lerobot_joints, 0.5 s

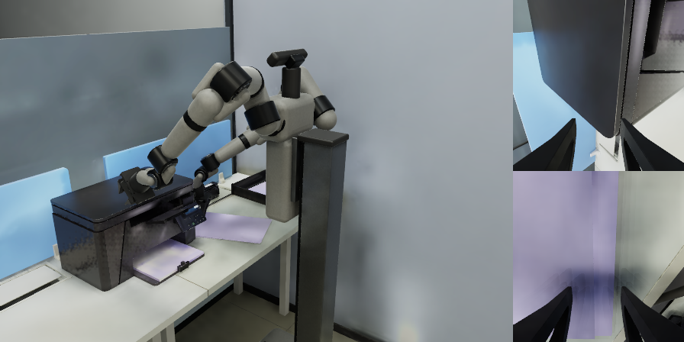R joints -42 10 -76 -69 -25 31 -59, 476 -3 26, -2 -1 -100, 92 39 -2, 40. L joints -64 116 -95 -115 -13 -8 8, 318 456 307, 77 2 -64, -64 -2 -77, 36. Torso joints 705. Base. Camera -740 1183 836, 57 -75 -34, -79 -61 0
{"right_j1.pos": -42.0, "right_j2.pos": 10.4, "right_j3.pos": -75.7, "right_j4.pos": -68.7, "right_j5.pos": -25.3, "right_j6.pos": 30.7, "right_j7.pos": -59.3, "right_grip.pos": 44, "left_j1.pos": -63.7, "left_j2.pos": 116.0, "left_j3.pos": -95.5, "left_j4.pos": -114.8, "left_j5.pos": -12.7, "left_j6.pos": -8.4, "left_j7.pos": 8.0, "left_grip.pos": 40, "t1.pos": 704.8, "forward.pos": 0.0, "left.pos": 0.0, "turn_left.pos": 0.0}

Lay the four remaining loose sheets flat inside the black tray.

{"right_j1.pos": -41.8, "right_j2.pos": 10.0, "right_j3.pos": -75.7, "right_j4.pos": -68.2, "right_j5.pos": -25.7, "right_j6.pos": 30.2, "right_j7.pos": -58.5, "right_grip.pos": 46, "left_j1.pos": -63.7, "left_j2.pos": 116.0, "left_j3.pos": -95.5, "left_j4.pos": -114.8, "left_j5.pos": -12.7, "left_j6.pos": -8.4, "left_j7.pos": 8.0, "left_grip.pos": 42, "t1.pos": 704.8, "forward.pos": 0.0, "left.pos": 0.0, "turn_left.pos": 0.0}
